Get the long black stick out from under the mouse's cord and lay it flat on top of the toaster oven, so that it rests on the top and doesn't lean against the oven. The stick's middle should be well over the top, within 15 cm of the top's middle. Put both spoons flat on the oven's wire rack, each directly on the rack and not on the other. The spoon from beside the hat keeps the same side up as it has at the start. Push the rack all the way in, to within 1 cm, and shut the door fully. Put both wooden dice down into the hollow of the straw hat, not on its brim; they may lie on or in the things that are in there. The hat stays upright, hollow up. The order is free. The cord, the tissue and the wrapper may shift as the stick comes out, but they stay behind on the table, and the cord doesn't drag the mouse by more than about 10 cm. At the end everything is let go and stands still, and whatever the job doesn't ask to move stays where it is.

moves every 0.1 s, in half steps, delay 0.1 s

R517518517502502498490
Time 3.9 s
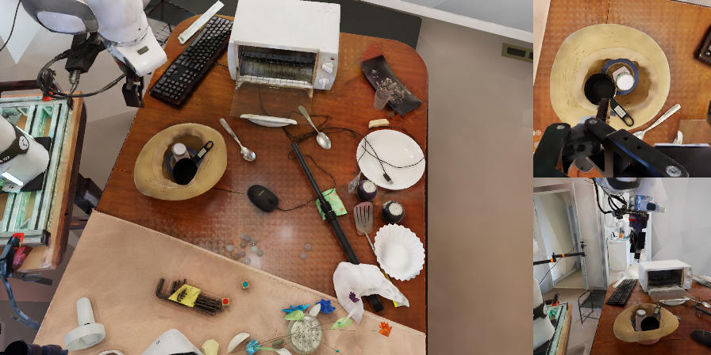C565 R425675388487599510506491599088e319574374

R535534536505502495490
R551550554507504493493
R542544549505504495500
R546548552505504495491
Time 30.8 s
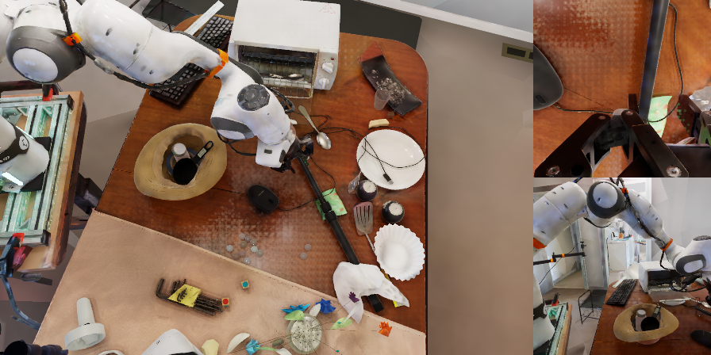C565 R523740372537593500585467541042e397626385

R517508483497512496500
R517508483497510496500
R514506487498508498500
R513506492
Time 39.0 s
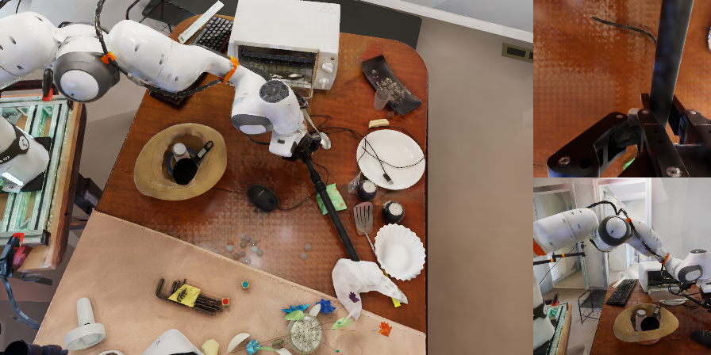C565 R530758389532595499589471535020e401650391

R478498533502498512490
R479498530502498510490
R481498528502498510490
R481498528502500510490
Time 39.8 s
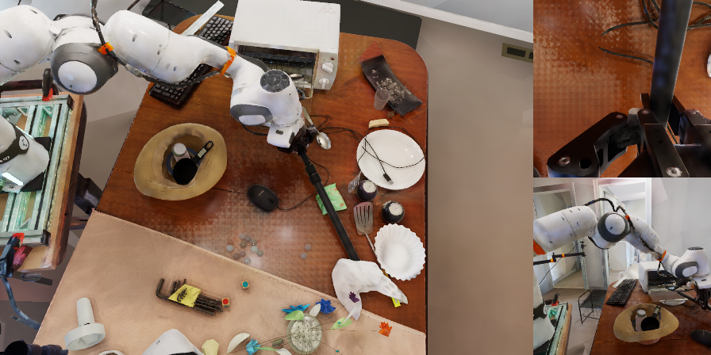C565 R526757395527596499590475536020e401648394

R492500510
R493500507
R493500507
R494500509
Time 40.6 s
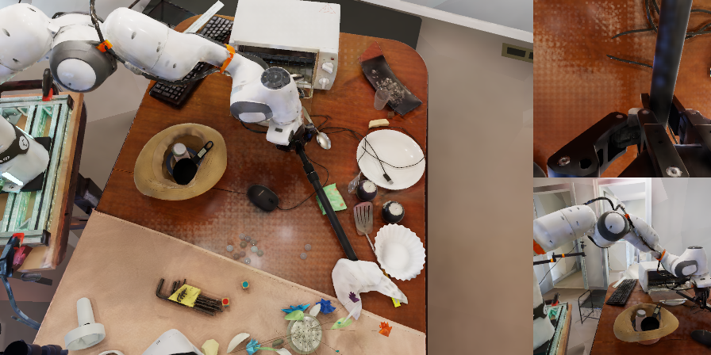C565 R525757396524597499590478536020e400647394

R503502504
hold
hold
hold
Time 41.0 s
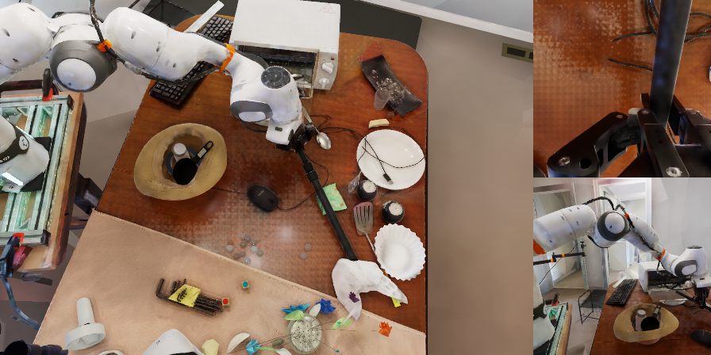C565 R525757396524597499591478536020e400647394

hold
hold
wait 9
R486482531502498510490
R467460563506496519490
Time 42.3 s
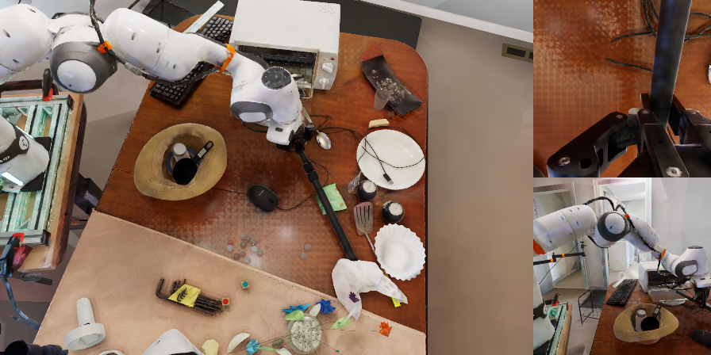C565 R525757397524597500591478536020e400646394

R451438588509496525490
R440420603509496529490
R426406595512494532490
R418396583512492532490
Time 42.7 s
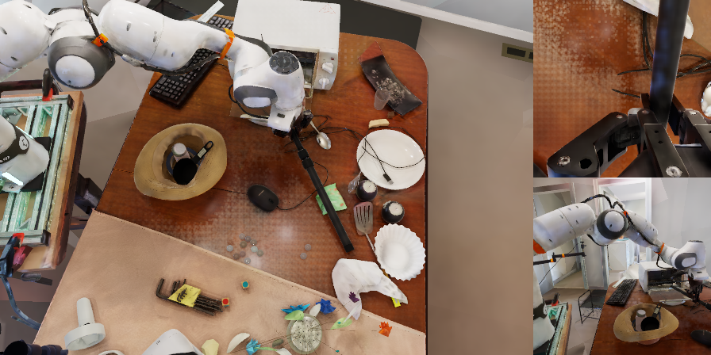C565 R519751408512599505591488539020e400644395

R412392561516490532490
R405390548518488529490
R396390534523482524490
R389390525526478521490
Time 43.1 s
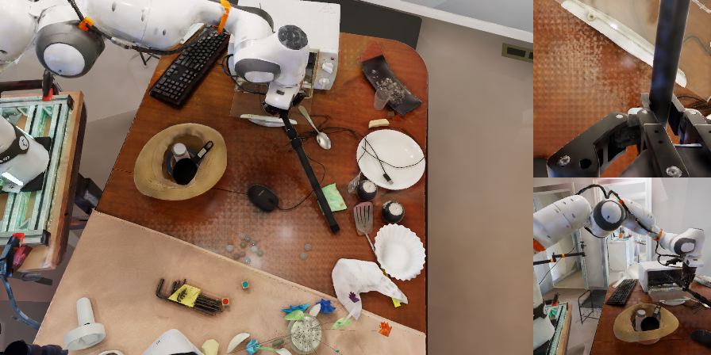C565 R509737418496599512591499542020e397635396

R379388519530476521490
R373386518532474520490
R370386520534470520490
R368388523535468522490
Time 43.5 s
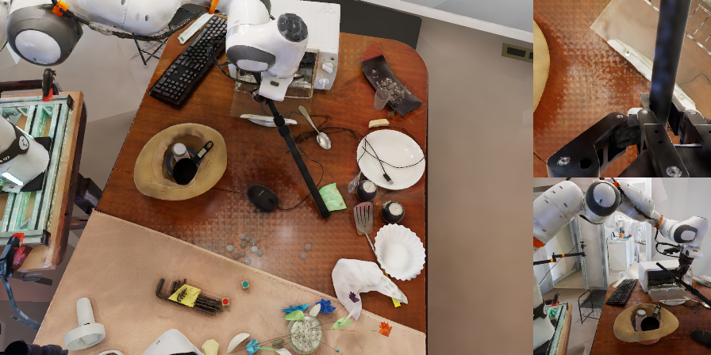C565 R497722420484596522585502553020e394621392

R369396539535466522490
R372404555532464520490
R405436548525474514490
R435462535516486507490
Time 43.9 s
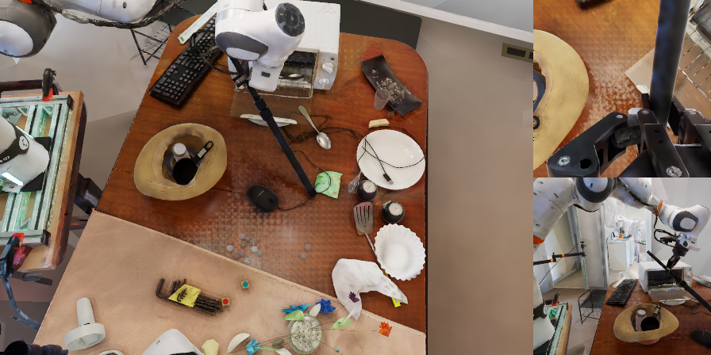C565 R482707424469590531574503567020e389611388

R461484520511494502490
R473494509506498501490
R477496506506500501490
R479494506506500501490
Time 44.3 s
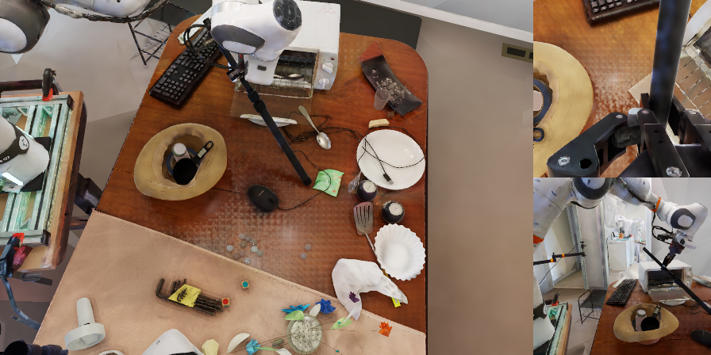C565 R478704427466588532571502570020e387609388

R481494506
R484498503
R492502500
R498506498
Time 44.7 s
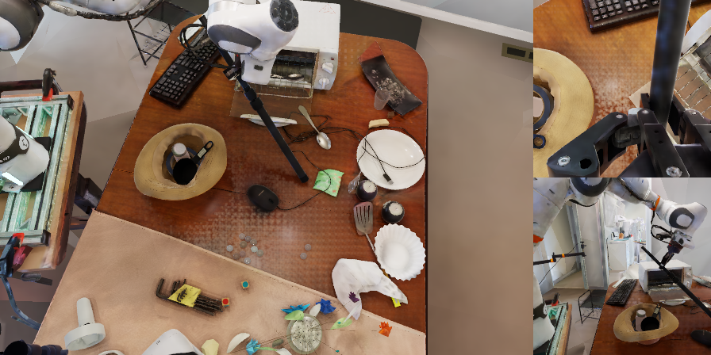C565 R475703428465587534571501571020e386607388

R504508499
R506508499
R506506501
R506504501
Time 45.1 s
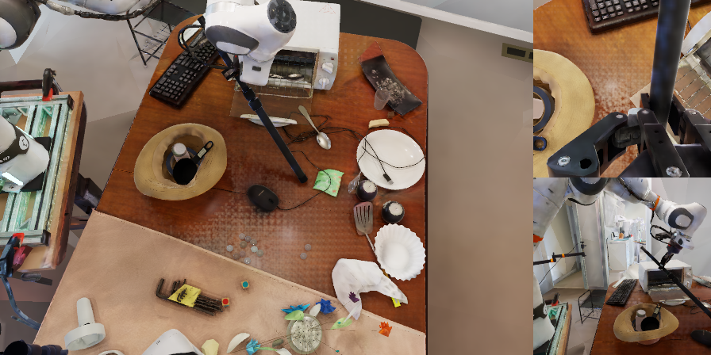C565 R475703428465587535571500570020e385606388

R504504501
R504504501
R504502501
R504502501
R504502501
R504502501
R504502501
R504502499
R504502499
R504500499
hold
R504494499490500490490
R504488499480500479490
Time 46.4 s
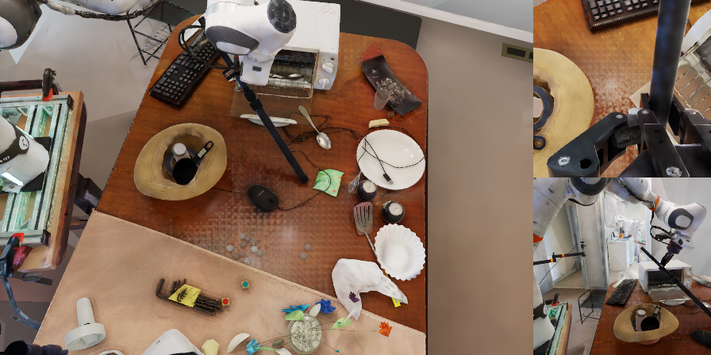C565 R475704428466588534571500570020e385606389

R500482498468500471490
R487472496464500468490
R476464492461502467490
R471460487463502466490
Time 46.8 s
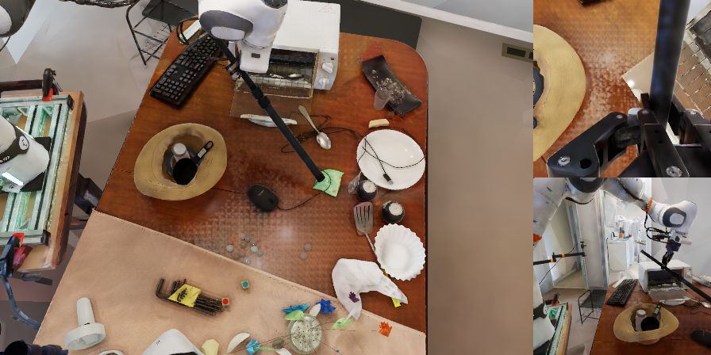C565 R480704429479595522571499571020e381603392

R470438481463502466490
R470420479464502468490
R470388481468502471490
R470366483473502475490
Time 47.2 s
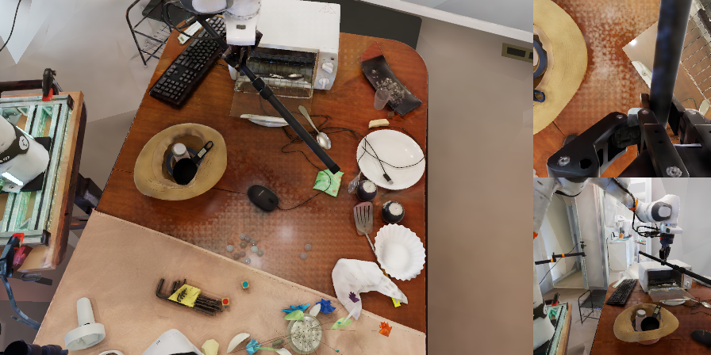C565 R480696429495600504571501571020e372595395

R472396483483502483490
R472434481490502490490
R472474479493502497490
R473496477494502501490
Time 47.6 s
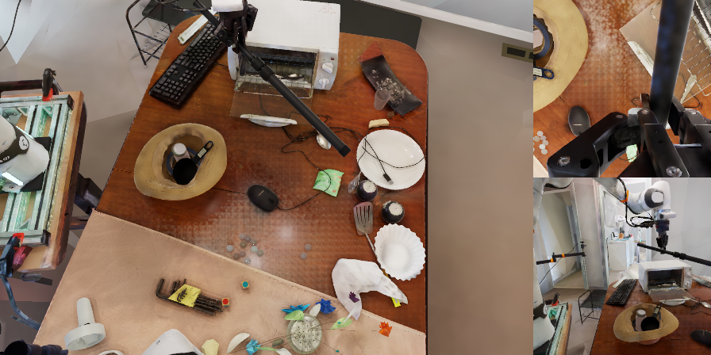C565 R480681429505600497571498571020e364589395

R476502482
R479500486
R482494491
R485490495
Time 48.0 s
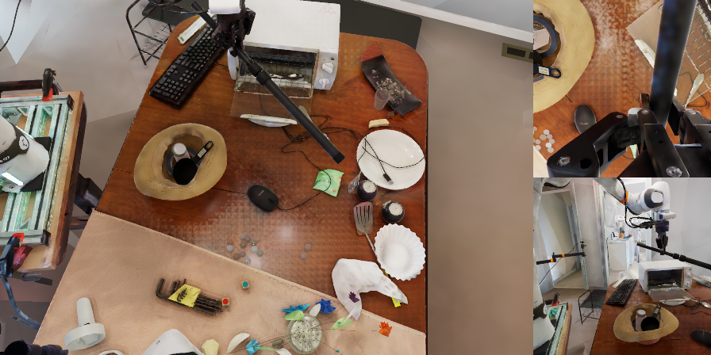C565 R478683427504600495571500570020e364588394

R489490498
R494494501
hold
R502504502
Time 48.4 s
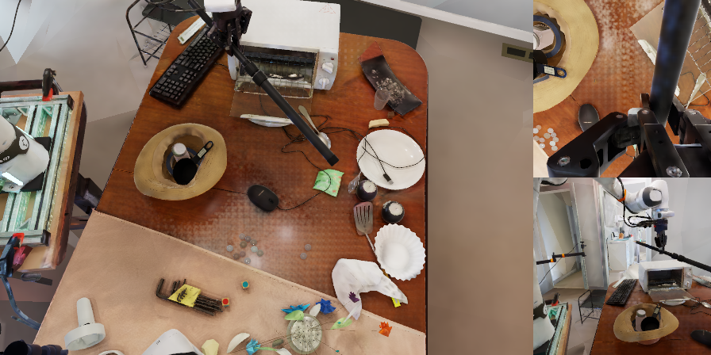C565 R476681426505600495571500570020e362587393

R505504503
R505504503
R507502503
R506502501
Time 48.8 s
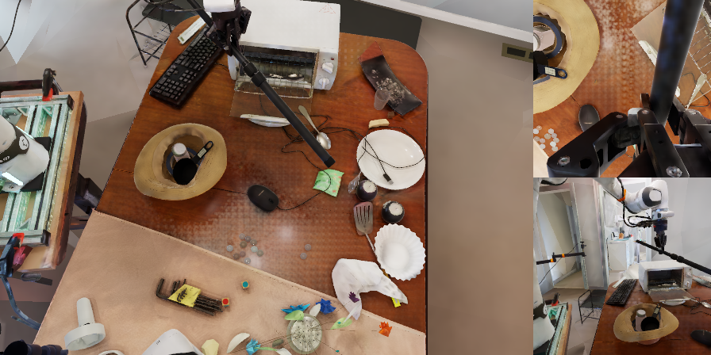C565 R476681426505600495571501570020e361587393

R506502501
R506502501
R506502501
R506502501
R508502500
R508502500
R508500500
R506498501
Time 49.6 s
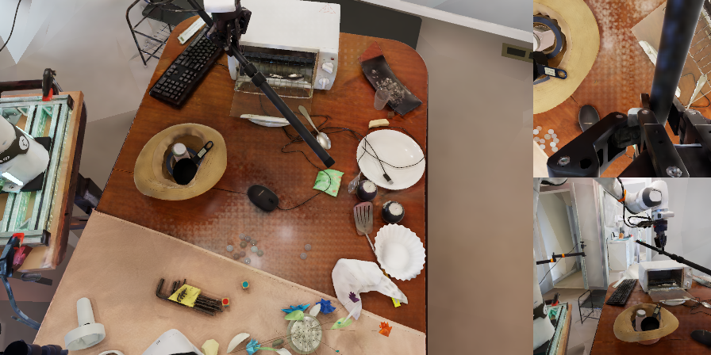C565 R476681427504600495571501570020e362587393

R504498501
hold
hold
hold
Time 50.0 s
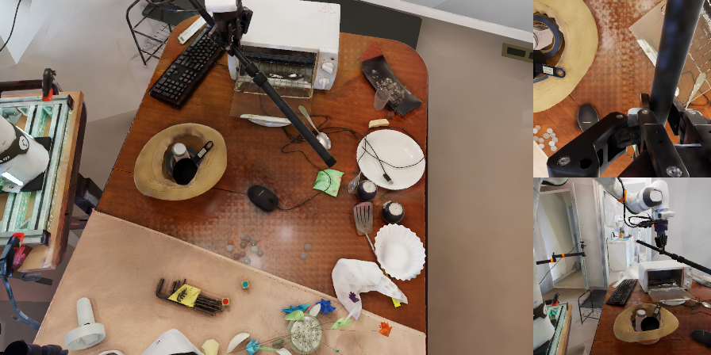C565 R477681427505600495571500570020e362587393

hold
R494498479503484506490
R488496457504470509490
R482494438507456513490
R475492429510448519490
R466488429510446521490
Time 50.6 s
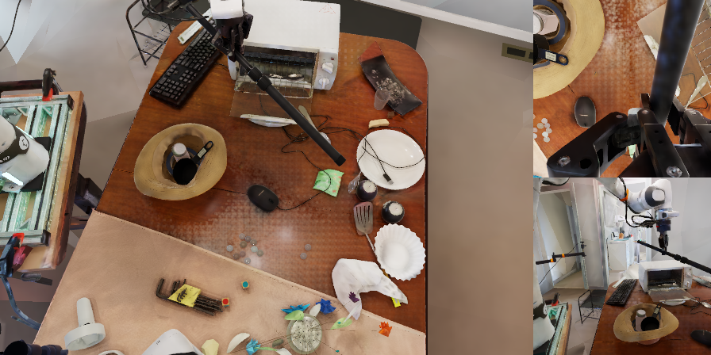C565 R478682421503600495562502578020e363587391

R461484434512444520490
R460482438512442520490
R461480442514442520490
R463482444514442522490
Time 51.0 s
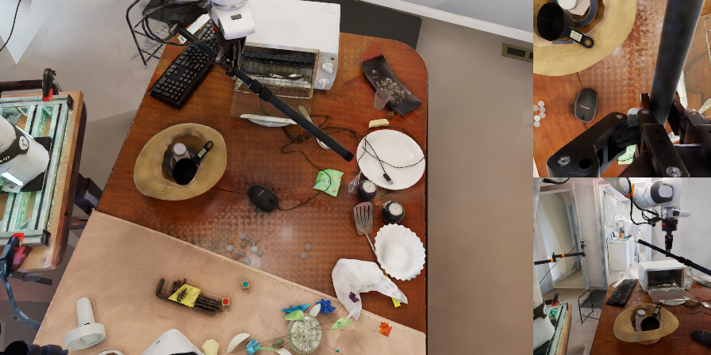C565 R475681409495600497540505592020e364587388

R470484447512444520490
R481488453512444520490
R495494460510444521490
R515502471508442521490
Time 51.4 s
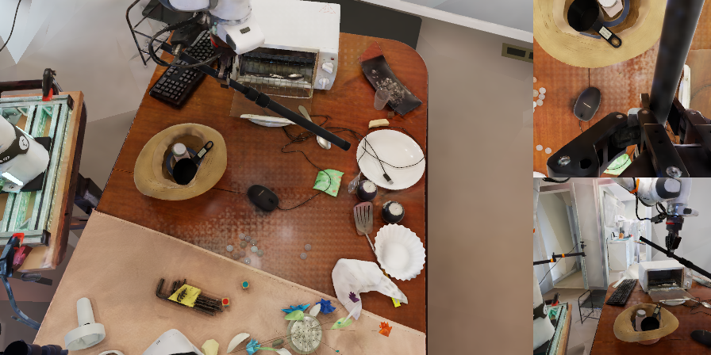C565 R473680399487599498514504599020e365587385

R530510478506442521490
R548518483502442522490
R556522485500442522490
R564524486498442521490
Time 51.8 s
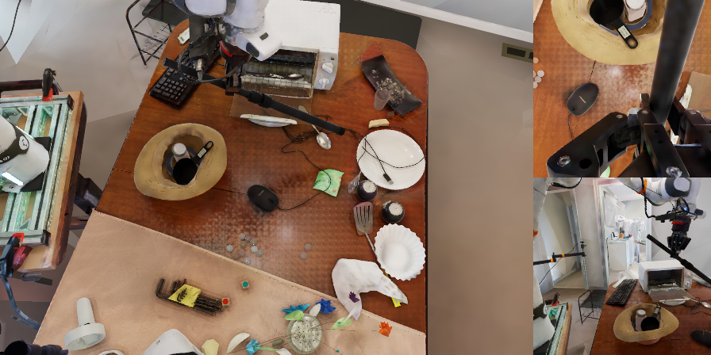C565 R476681394479598495487502599020e373593385

R568524485498442521490
R564536486497448519490
R559548487499452516490
R541560492500466512490
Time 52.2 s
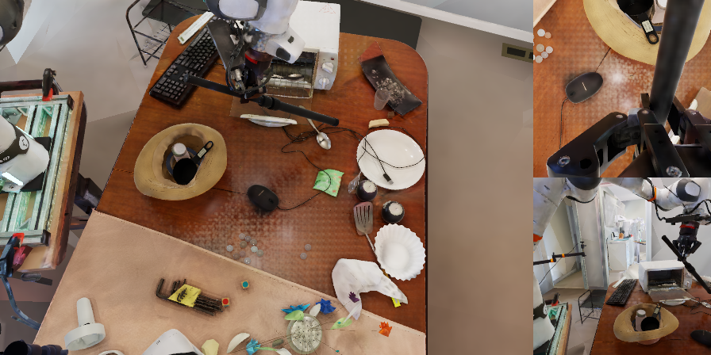C565 R483685392474596488465502594020e383603387

R524566498500478510490
R510556500500486510490
R503546504500490510490
R501522504499492506490
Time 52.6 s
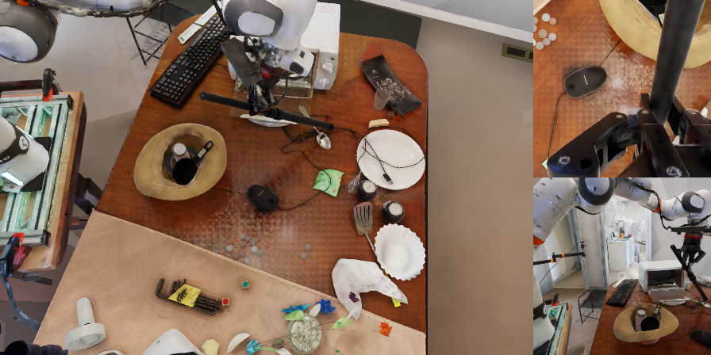C565 R488697390470594484455501589020e391615388

R499506504501494506490
R485494495499494506490
R471492485500494508490
R452492470500494508490
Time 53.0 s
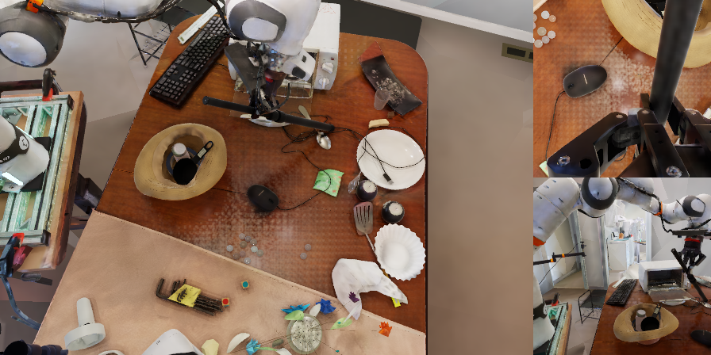C565 R489700390470594483454502589020e392617388

R433494458500494508490
R415492447500494508490
R406490444501494508490
R398490444501494506490
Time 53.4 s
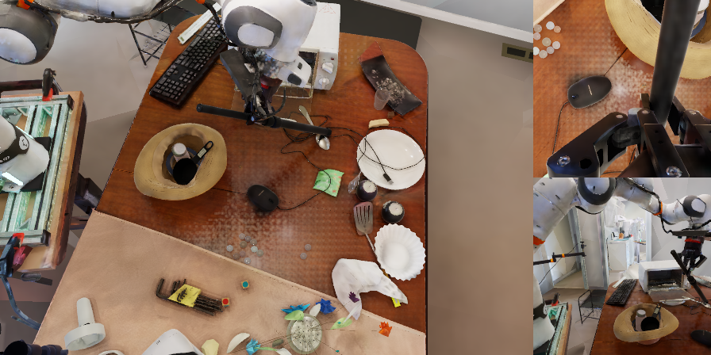C565 R485700385468593482454502589020e390613386

R394490445501494506490
R392490447501494504490
R391490451503494504490
R399484458502494502490
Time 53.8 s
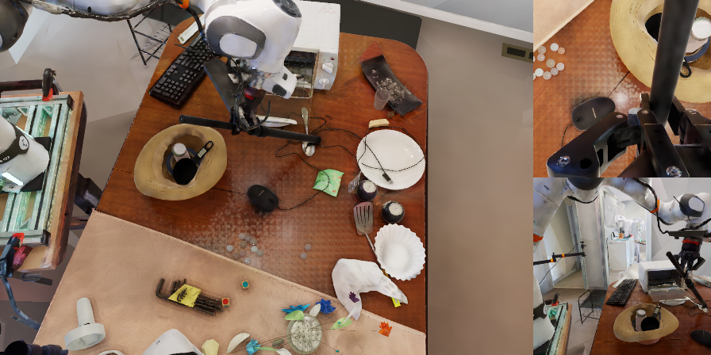C565 R475700377466592481454502589020e384603384

R406478463504494501490
R433448480507494493490
R459420498512494486490
R492398520519494472490
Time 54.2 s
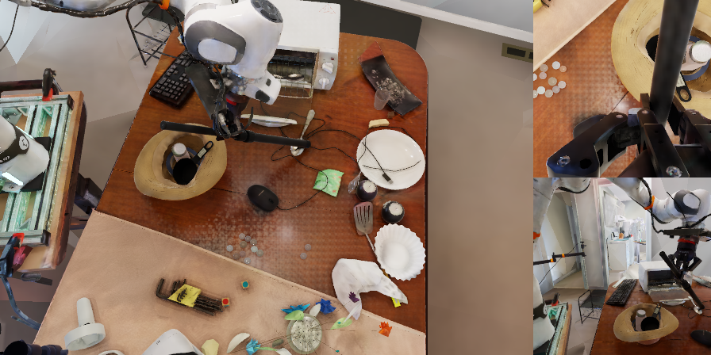C565 R467697373467592481454502589020e376595382

R511390537526494463490
R505420536523494469490
R489454527517494483490
R479486516511496494490
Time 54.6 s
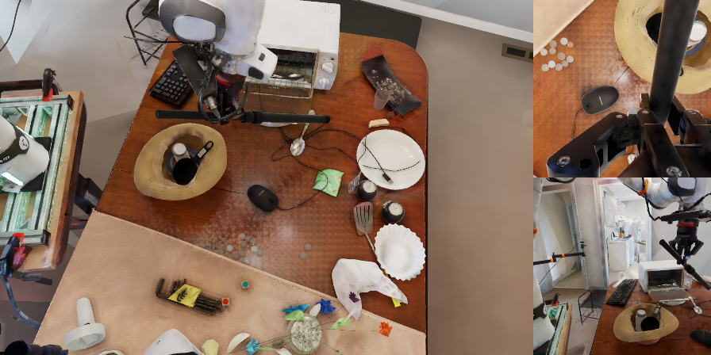C565 R471682375482597487453503588020e367588380

R478506514510496498490
R482510514508496499490
R484506513508496499490
R485500509508496499490
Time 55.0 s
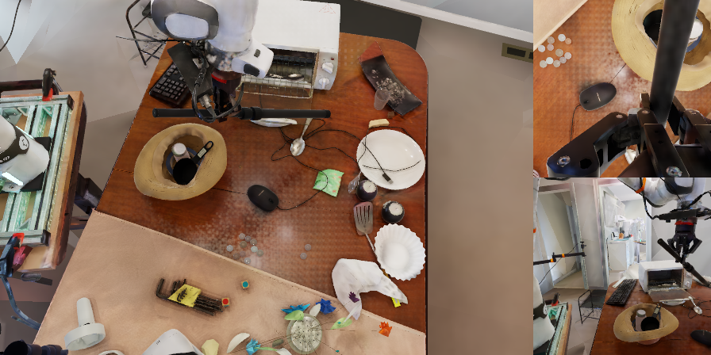C565 R470682376483598489453502588020e365586379

R487494507506496499490
R493492503
R496494499
hold
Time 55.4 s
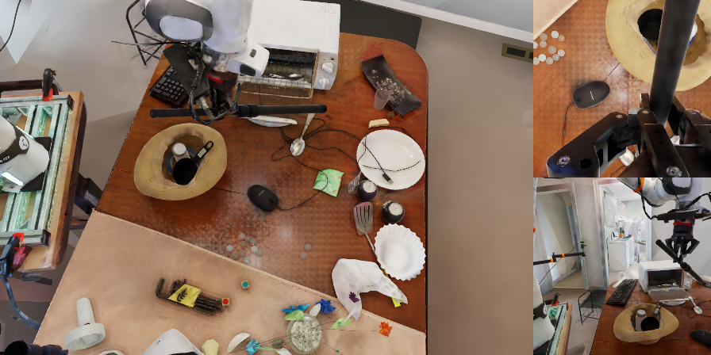C565 R469682377484598491451500587020e363585379

hold
R504504497
R504504497
R506502499
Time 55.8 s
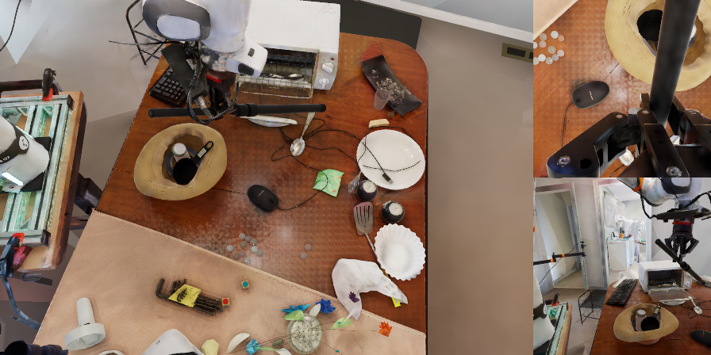C565 R468681377484598492451500587020e362585379

R506502499
R506502501
R504502501
R504502501
R504502501
R504502501
R504500501
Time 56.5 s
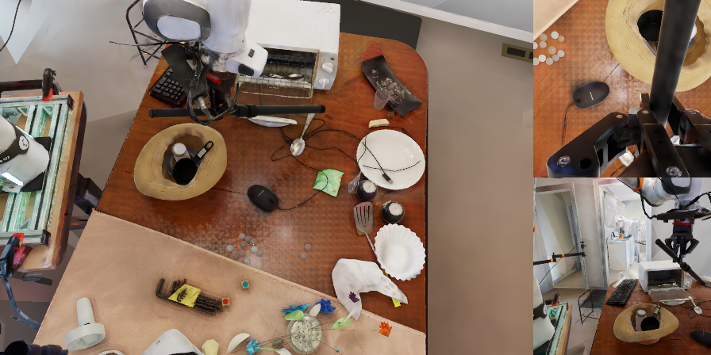C565 R468682377484598491451500587020e362585379

R504498499
R504498499
R504498499
hold
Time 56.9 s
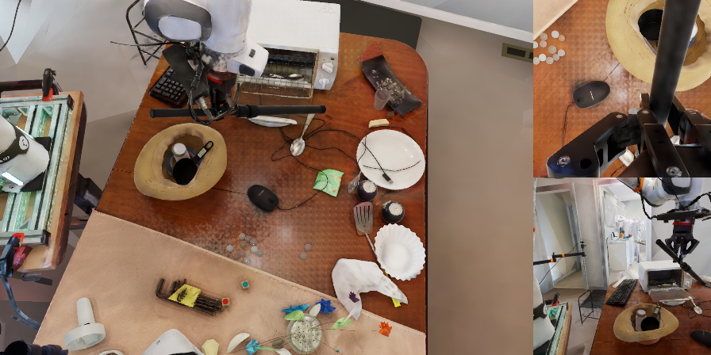C565 R469682377484598491451500587020e363585379

hold
hold
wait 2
R501484526502504498490
R506470552503506493490
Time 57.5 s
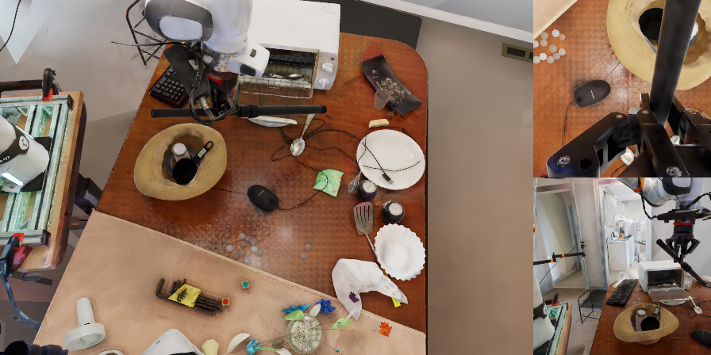C565 R469682377484598491451500587020e363585379

R510456575504508489490
R505460568502510491490
R503456571502510489490
R501454573502512489490
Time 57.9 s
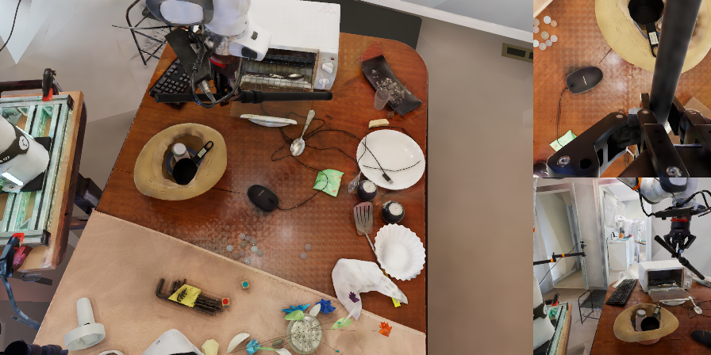C565 R472677386488599494452500588020e362585381

R503450579504514489490
R500458565504512491490
R500456567504512489490
R501454569504512489490
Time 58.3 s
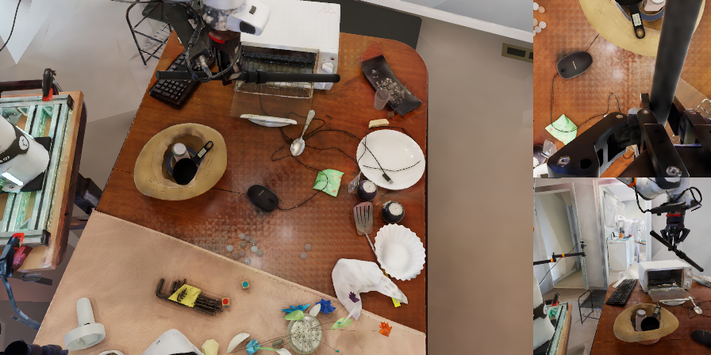C565 R473672397493600496455500589020e361584382

R505450579504514487490
R502458567502512489490
R505458568504512489490
R505458572504514487490
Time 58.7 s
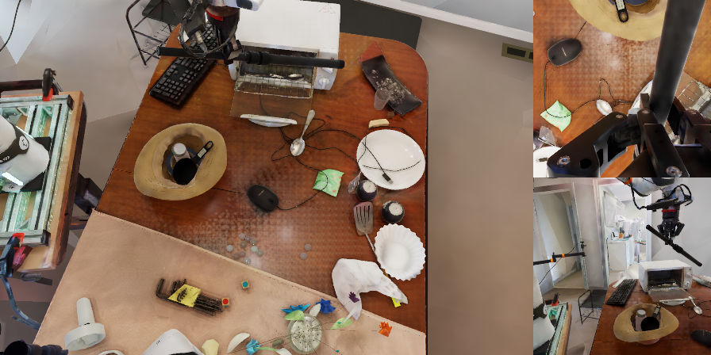C565 R475666407497600498458501591020e360584384

R508454578506514487490
R506462564504512489490
R507464570504512489490
R510466575504514487490
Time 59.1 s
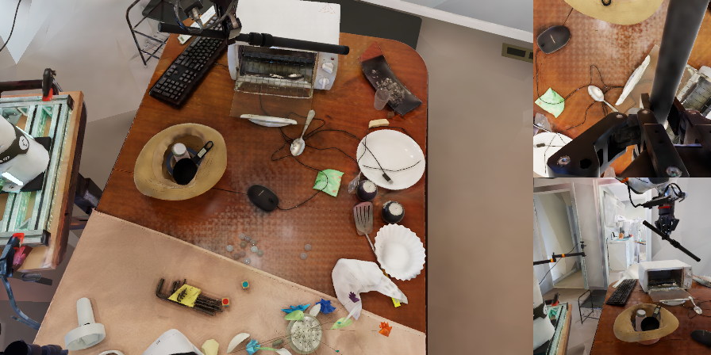C565 R476660418502600500461501592020e359584386

R512466585504516487490
R511474571502512489490
R514482575502512489490
R519492578500514490490
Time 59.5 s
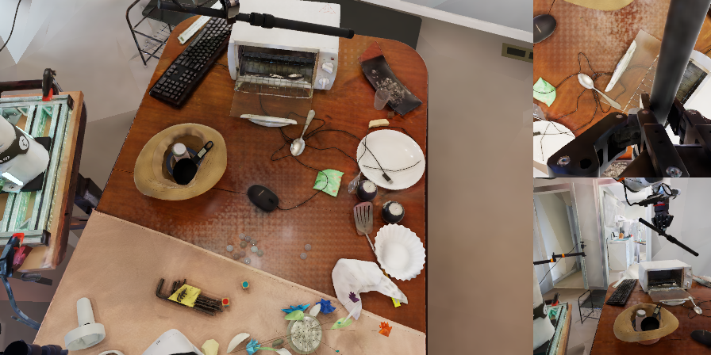C565 R476656429506600503465500594020e359584388

R523496587500516490490
R522498571499514492490
R524504573499512492490
R526508574498514490490
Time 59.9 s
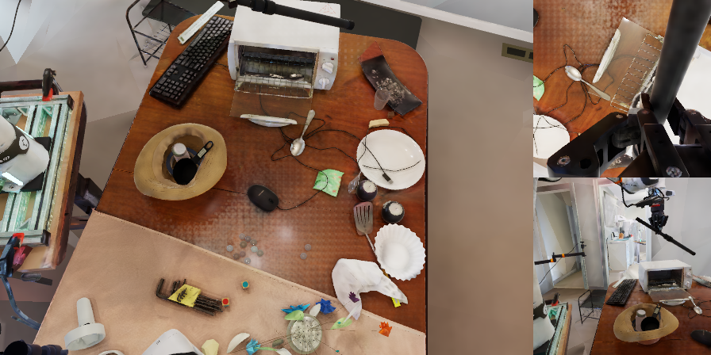C565 R477655441509600504469499595020e360586391

R526512583498514490490
R523512569497512493490
R522516571497512493490
R524520575497514493490
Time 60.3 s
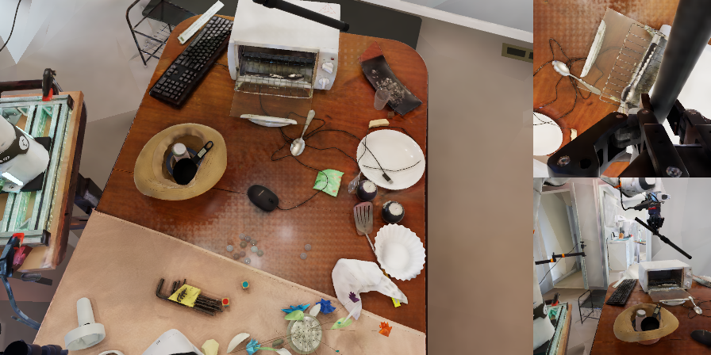C565 R479657453511599505473499596020e364589395

R526524583497516493490
R525520569497514493490
R525520571497512493490
R526522574497514493490
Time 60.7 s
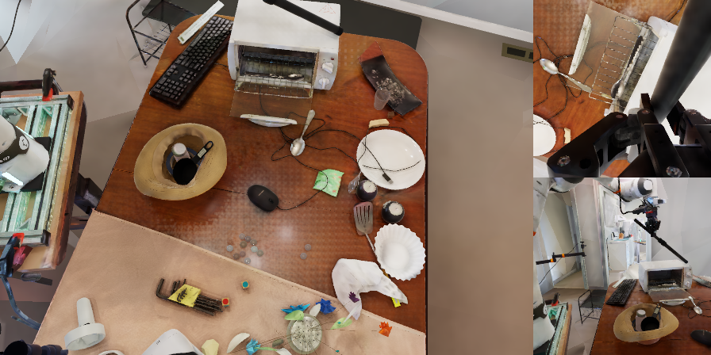C565 R480660463512599504477499597020e367593400

R526524583499514494490
R521522567497512494490
R519526570497512496490
R520528572495514497490
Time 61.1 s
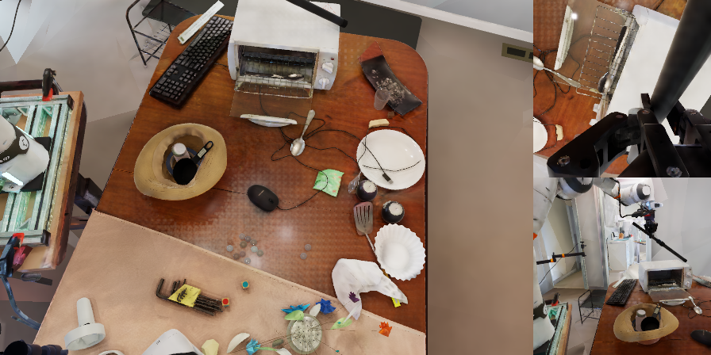C565 R482663476515599504481499598020e371599407

R519528580495516497490
R516522562495514497490
R513540557496512499490
R511558547496510499490
